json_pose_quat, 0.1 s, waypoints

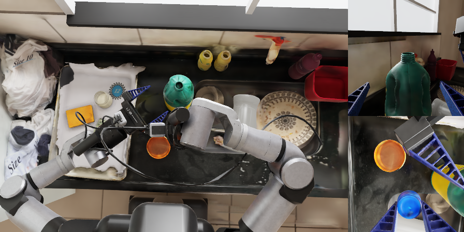R 341 -47 391, -2 26 -96, 100 8 1, 33. L 439 22 406, 59 -78 21, -80 -60 0, 103. Camera 262 -44 1442, 12 1 -99, 4 -100 0
{"right": {"position": [0.341, -0.047, 0.391], "rotation": [0.096, -0.671, -0.730, -0.092], "gripper": 0.033}, "left": {"position": [0.439, 0.022, 0.406], "rotation": [0.350, 0.562, -0.279, 0.696], "gripper": 0.103}}

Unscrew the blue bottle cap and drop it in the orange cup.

{"right": {"position": [0.299, -0.006, 0.320], "rotation": [0.077, -0.661, -0.744, -0.069], "gripper": 0.000}, "left": {"position": [0.414, 0.108, 0.414], "rotation": [0.348, 0.565, -0.283, 0.693]}}
